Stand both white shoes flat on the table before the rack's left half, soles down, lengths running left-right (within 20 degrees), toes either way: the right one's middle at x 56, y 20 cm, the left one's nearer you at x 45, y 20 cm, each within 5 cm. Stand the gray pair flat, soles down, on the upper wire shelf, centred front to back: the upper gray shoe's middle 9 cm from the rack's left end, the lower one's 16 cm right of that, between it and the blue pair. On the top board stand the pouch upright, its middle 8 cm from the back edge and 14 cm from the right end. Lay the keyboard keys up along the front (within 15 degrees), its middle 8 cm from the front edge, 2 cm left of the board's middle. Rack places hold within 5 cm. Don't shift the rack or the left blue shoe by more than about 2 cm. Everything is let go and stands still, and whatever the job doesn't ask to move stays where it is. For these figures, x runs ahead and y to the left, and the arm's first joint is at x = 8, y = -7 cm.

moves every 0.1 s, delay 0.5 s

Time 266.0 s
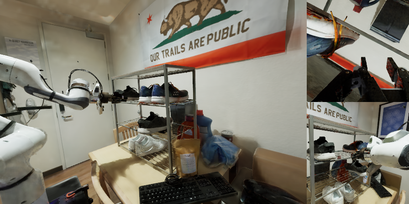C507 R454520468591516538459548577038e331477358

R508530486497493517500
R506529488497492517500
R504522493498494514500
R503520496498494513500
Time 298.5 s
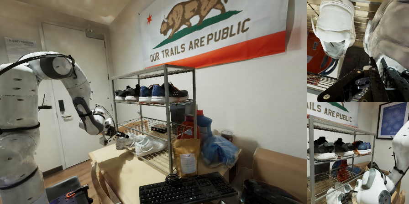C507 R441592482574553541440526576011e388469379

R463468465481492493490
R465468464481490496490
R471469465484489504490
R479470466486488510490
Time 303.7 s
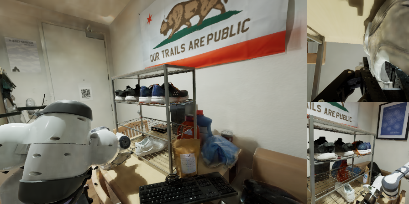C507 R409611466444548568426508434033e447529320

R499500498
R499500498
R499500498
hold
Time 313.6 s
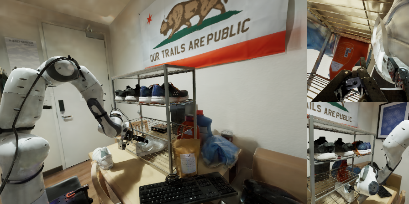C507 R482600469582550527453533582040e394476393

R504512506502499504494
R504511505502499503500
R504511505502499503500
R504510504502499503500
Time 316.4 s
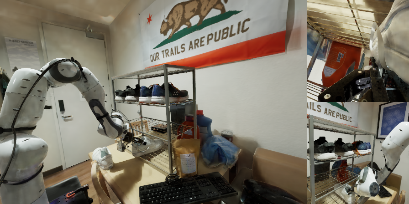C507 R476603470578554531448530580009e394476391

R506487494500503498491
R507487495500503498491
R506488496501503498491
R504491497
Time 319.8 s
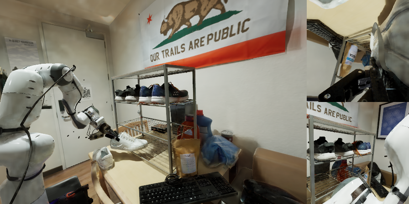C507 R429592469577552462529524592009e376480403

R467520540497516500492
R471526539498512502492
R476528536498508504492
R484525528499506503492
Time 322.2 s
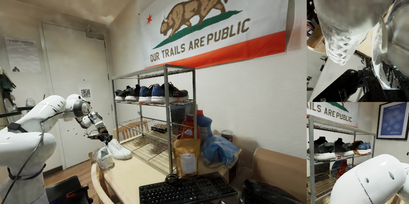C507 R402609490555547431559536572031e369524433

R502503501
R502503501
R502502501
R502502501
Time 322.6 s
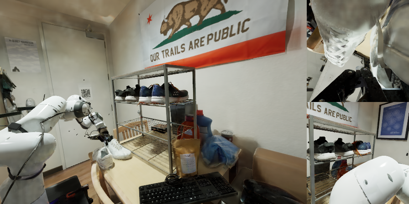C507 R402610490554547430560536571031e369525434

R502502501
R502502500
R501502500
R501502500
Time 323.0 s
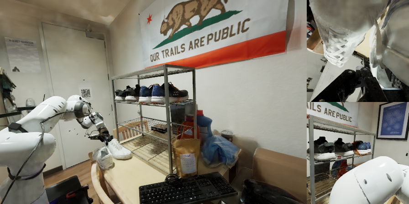C507 R402610490553548430560537571031e370525434

R501502500
R501502500
R501502500
R501502500
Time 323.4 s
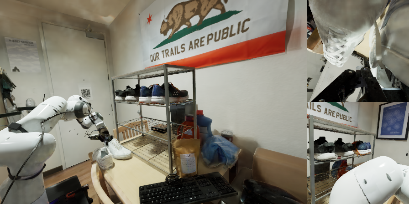C507 R403610490554548431560536571031e370526434

R501502500
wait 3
R491483512
R482464523
R483449521505499505534
R484439515510497510534
R494443496514496515531
R505447479516495519522
R515456460515495521513
R520463444514495520505
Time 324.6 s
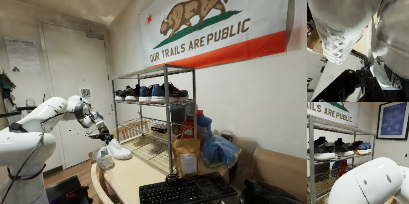C507 R402608493554549431560535572032e370525434

R520472431510494518500
R520482424507494515500
R522487424506494513500
R520487430506494512500
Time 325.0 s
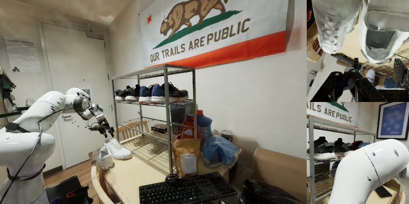C507 R404596501549568445553527581065e375509427

R518484436506494512500
R518482440506495511500
R518482443506495510500
R519483445506495510500
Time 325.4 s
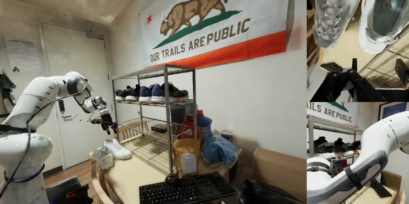C507 R412590492541580455546525585064e382489412

R520484446505495510500
R520485447505496509500
R520486449505496509500
R519487450505496509500
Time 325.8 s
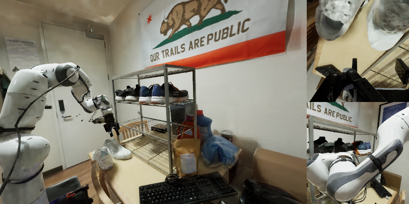C507 R423589477534586463539523589064e385476396

R519487451504496509500
R519487452504496508500
R519488454504495508500
R518488455505495508500
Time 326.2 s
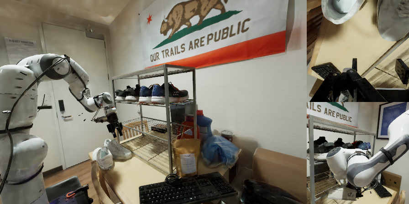C507 R433586465530590468535521591064e385470384

R517489455505495508500
R517489456505496509500
R517489456505496509500
R517490457505496509500
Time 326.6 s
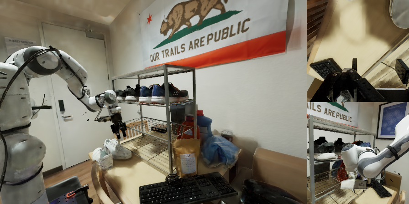C507 R443584454526592472531520593064e384467375

R518490458505495508500
R517491460505495508500
R516491461506495508500
R516491462506496509500
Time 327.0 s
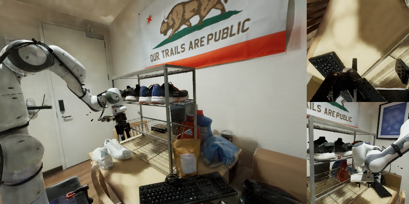C507 R453582443522595476527518595064e383466367

R516491462506496509500
R517492463506495509500
R517492464506495508500
R518492465506495508500
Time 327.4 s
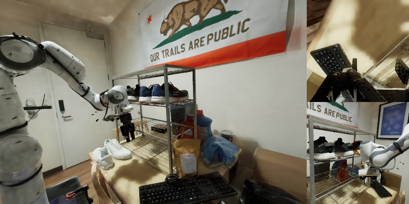C507 R463581432518596479523517596064e383465362

R518491467506495508500
R519491468506495508500
R521490469507495508500
R522490470507495508500
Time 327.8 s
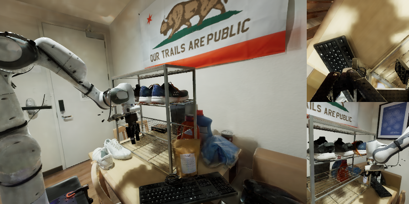C507 R472579421513598483519515597064e384465358

R524491471507495508500
R526492472507495508500
R527492474507495508500
R528492475507495508500
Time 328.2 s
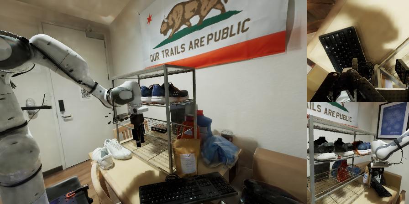C507 R481578410508599487515512598064e385465356

R530492478508495508500
R532491480510495508500
R534490483512495508500
R536490485513495507500
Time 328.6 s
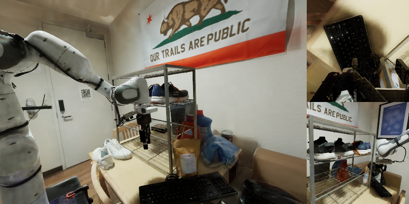C507 R491575400505600494511506599064e388465355

R539489490516494506500
R540488495518494505500
R542486503521494503500
R544485510523495502500
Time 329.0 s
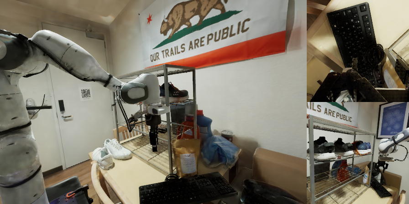C507 R502573391501600502508498600064e393467358

R544484517526495501500
R543483522527495499500
R531486520520495499500
R528486522519495499500
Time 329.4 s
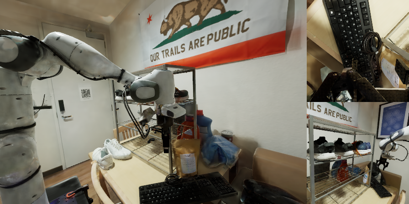C507 R514571387498598518506482598064e402469363

R524484524519495499500
R523482525519495499500
R517484519515496499500
R515484517514496499500
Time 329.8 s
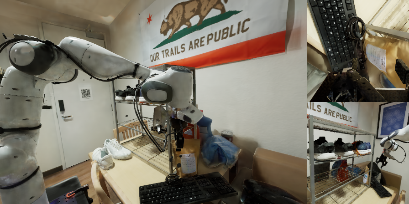C507 R527569389499592540504460592064e412474367

R512483517513496499500
R511482517512496499500
R509483516511496499500
R508483516511496499500
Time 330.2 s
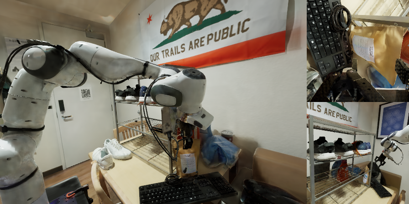C507 R534568392500585552503448585064e419478368

R507483516511496498500
R507483515511496498500
R506483514510496498500
R503483513508496499500
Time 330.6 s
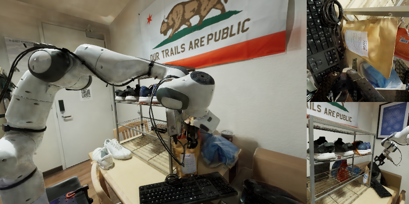C507 R538567394500581559502441581064e423481367

R500483513506497499500
R498483513506497499500
R497483513505497499500
R497484512505497499500
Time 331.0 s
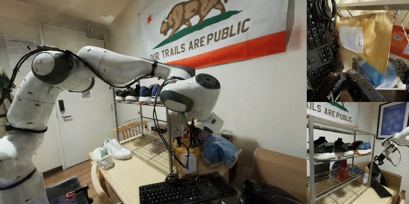C507 R541566395501577564501436577064e425483367

R497484511505497499500
R497486509504497499500
R497490506503498499500
R498494502
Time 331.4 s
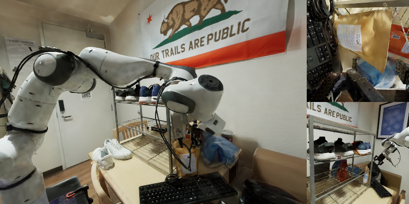C507 R542566395501576565501435576064e426484367

R498497500
R498498499
R498499499
R498499499
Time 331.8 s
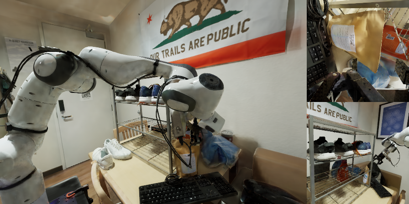C507 R542563398500574567499433574064e426484367

R498500499
R498500499
R498501500
R498501500
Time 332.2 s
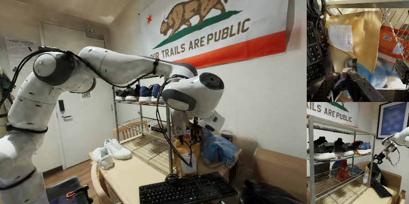C507 R542562398499573568498432573064e426484366

R498501500
R498501500
hold
hold
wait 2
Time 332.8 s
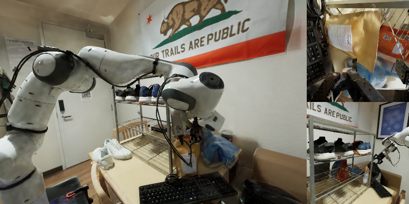C507 R541562398500573568498432573064e426484366

hold
R500513509
R500525518
R501535526499499500500
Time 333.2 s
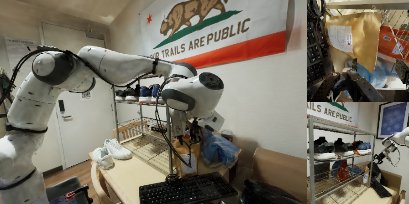C507 R541562398499573568499432573064e426483366

R503542531
R506540528
R507536524
R508531520
R508527518
R508521514
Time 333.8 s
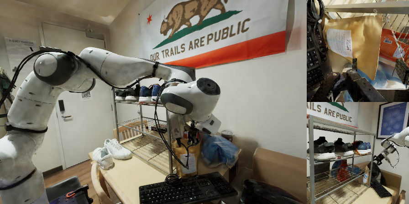C507 R539568404498573568498432573064e426484368

R508516510
R509513507
R509511506
R509509504500501499460
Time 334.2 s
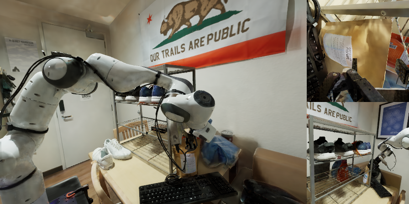C507 R538577411497573568498432573064e428486371

R508508503500501499460
R509507502500501499460
R509506502500501499460
R509506502500501499460
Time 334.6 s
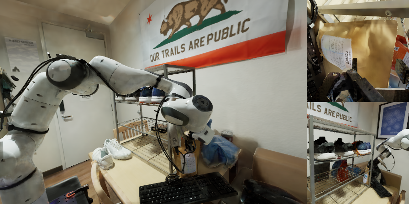C507 R538580414497573568498432573064e429487372

R508507501500501499466
R508506501499501499475
R507505501499500499484
R506503501499500499493
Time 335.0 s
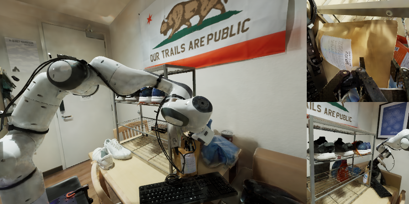C507 R538581414497573568498432573034e429488372

R505501500
R504502500
R503501499
R502501499
